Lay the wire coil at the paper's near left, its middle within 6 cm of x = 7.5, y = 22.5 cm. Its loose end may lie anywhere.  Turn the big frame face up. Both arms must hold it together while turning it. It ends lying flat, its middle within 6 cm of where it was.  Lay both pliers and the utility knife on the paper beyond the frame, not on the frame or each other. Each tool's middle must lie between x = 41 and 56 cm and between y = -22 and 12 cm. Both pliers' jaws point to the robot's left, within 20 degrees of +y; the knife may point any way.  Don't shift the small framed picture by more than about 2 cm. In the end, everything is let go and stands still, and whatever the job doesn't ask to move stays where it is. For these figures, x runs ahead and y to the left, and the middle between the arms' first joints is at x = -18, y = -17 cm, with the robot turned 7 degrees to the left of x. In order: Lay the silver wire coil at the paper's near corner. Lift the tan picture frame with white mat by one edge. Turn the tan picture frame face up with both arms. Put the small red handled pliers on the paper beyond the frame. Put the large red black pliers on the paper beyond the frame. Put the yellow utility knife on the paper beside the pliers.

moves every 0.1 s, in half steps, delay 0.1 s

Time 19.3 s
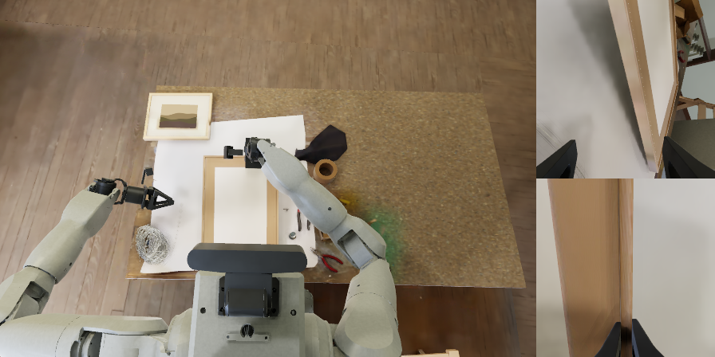C569 R488792385484594529503471596007e569768293 L420797346591541494534418454057e346736251

R497444500516500501494e495508489 L577460588489520454500e573558623
R496442498517500503494 L570462582490518455500e568548616
R492452499511498502494 L560466572491516464500e557534602
R496456501511498502494 L548470562494512472500e547522587
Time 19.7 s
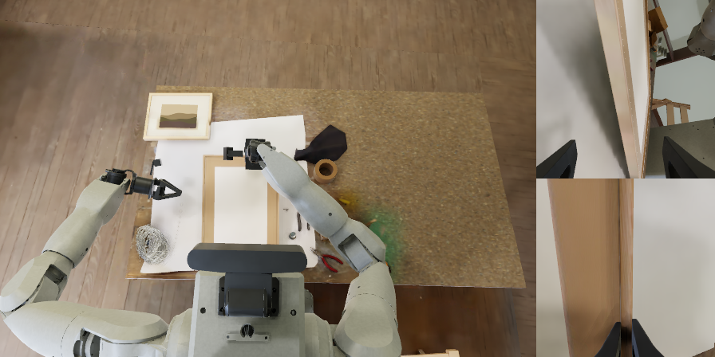C569 R489787383484593535502465594007e569770291 L427795352596524485516411457057e352742262

R497458502511500502494e487508492 L535472551498508477500e535510571
R497458502510500503494e480512490 L523476542501506484500e523502552
R499462506510500503494 L514480532503502490500
R491466501508498501494 L508484521502500493500
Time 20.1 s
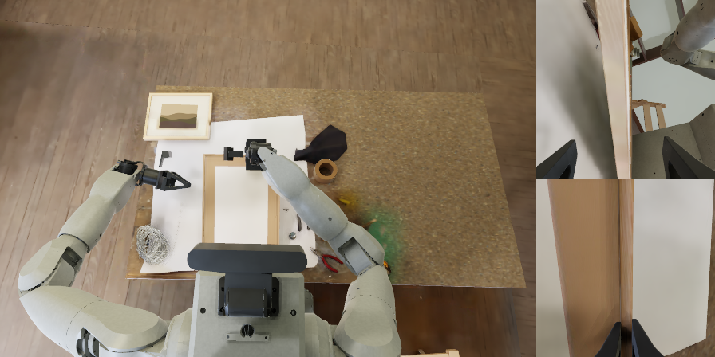C569 R490784382485591538503462592007e568771289 L434793359597511479502408460057e358745272

R490464500508498501494 L503492510
R494464502508500501494e480510493 L502496506e493482515
R498468504507500502494e480510493 L502496503e492480513
R492472506507498502494 L497490510
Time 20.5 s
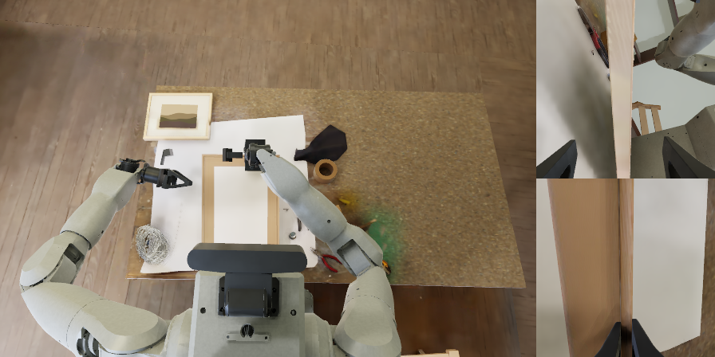C569 R489781381485590540503460592007e567772288 L435793359597508478499408461057e359744275

R494476505 L492484513
R495474506 L494488509
R496474508
R496474508
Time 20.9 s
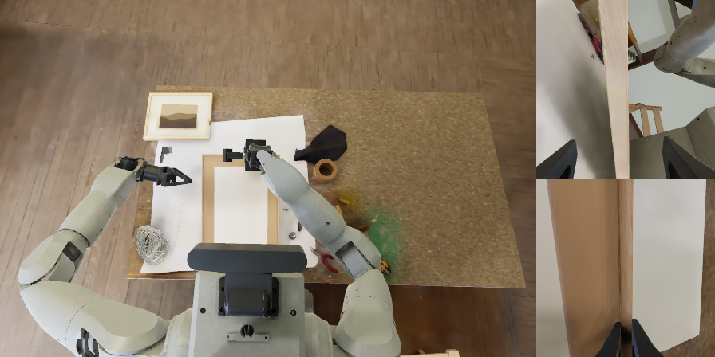C569 R489781381485590541503459591007e566773287 L434791361597509479500409460057e358743276

R496478505
R496484505
R499490506
R501494504
